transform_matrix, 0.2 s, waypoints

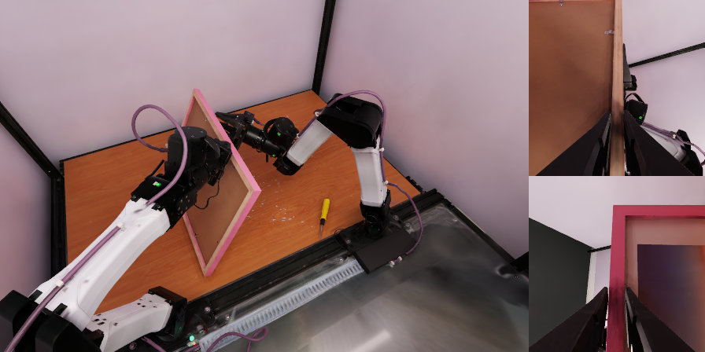R 384 15 279, 58 71 40, 0 49 -87, 20. L 245 44 299, 68 -64 -36, 1 -49 87, 15. Camera -250 178 782, 59 -29 -76, -44 -90 0
right matrix: 0.812 -0.002 0.583 0.384 -0.507 0.491 0.708 0.015 -0.288 -0.871 0.398 0.279; gripper: 0.020
left matrix: 0.736 0.007 0.676 0.245 0.593 -0.487 -0.641 0.044 0.325 0.873 -0.363 0.299; gripper: 0.015

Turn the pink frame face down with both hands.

right matrix: 0.812 -0.016 0.583 0.384 -0.511 0.465 0.723 0.019 -0.283 -0.885 0.369 0.271; gripper: 0.001
left matrix: 0.751 0.017 0.660 0.244 0.581 -0.493 -0.648 0.043 0.315 0.870 -0.380 0.294; gripper: 0.000
